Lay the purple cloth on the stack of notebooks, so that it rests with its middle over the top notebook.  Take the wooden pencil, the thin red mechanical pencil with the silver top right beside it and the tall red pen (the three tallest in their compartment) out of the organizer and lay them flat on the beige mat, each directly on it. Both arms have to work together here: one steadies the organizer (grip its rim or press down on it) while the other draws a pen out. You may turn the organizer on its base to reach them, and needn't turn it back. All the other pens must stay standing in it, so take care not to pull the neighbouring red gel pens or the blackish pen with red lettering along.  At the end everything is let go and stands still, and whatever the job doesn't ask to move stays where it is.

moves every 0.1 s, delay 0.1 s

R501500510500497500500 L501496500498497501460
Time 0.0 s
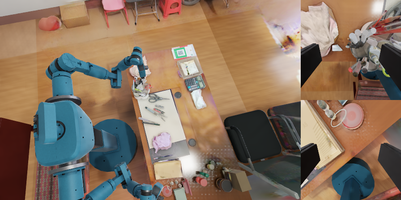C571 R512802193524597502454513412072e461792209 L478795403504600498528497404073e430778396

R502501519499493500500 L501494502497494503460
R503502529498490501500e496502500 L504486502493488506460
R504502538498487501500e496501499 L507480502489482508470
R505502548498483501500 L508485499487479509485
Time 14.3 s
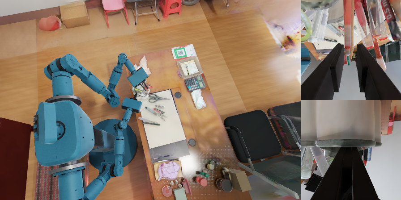C571 R467816368523537590403500524000e443790224 L488803373556561444579483559015e419790355

L500502498
hold
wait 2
L499500499499500500500
hold
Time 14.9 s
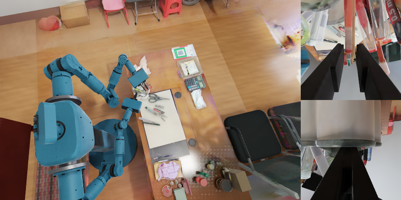C571 R467816368523537590403500524000e443790224 L488804372556561444579483559015e417791355

L500501499e491507510
L500501499500500500485e491507510
L498501500500501501485
L499500500500500500495
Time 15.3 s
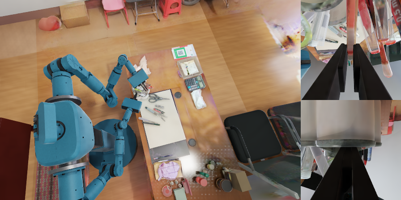C571 R467816368523537590403500524000e443790224 L488804372555561443579483559007e415793357

L500500500500500500495
L500500499499501500495
hold
hold
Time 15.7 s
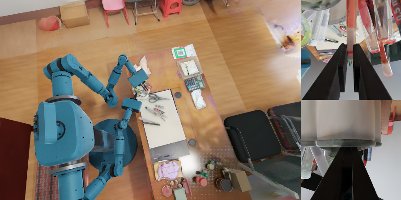C571 R467816368523537590403500524000e443790224 L488804371555561443579483559007e415793357

hold
hold
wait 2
L501495497
L502490495
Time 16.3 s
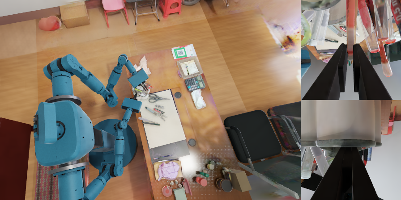C571 R467816368523537590403500524000e443790224 L488804371555561443579483559007e415793358

L503486493499505503495
L503484491498510506495e516493526
L505481491498513508495e520489533
L504482491498516509495
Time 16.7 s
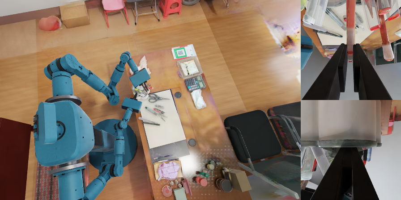C571 R467816368523537590403500525000e443790224 L489798368545562436586490550007e421789363

L504484493498513507495
R500500500 L504487496498509504495
L502493498499504502495e504497514
Le497503510
